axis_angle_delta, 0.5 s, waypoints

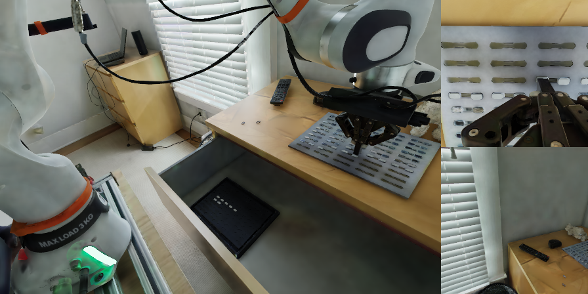R 598 -241 28, 1 -1 -100, -7 100 -1, 0. Camera 121 -403 407, 40 69 -60, 79 -60 -16

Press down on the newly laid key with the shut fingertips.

position: -0.4 0.2 -0.5; rotation: 0.52 0.85 0.11 0.3; gripper: 0.0
